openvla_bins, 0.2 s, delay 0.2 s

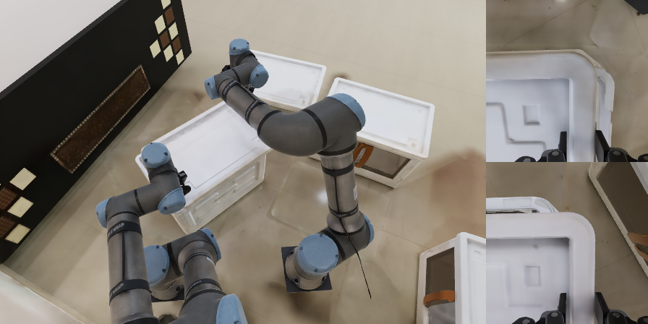R -9 -252 1249, 2 54 84, 79 -53 32, 30. L -265 111 1032, -8 43 90, -79 53 -32, 30. Camera 1280, -2 -53 -85

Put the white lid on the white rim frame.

129 128 128 128 128 128 0 128 128 128 128 128 128 1
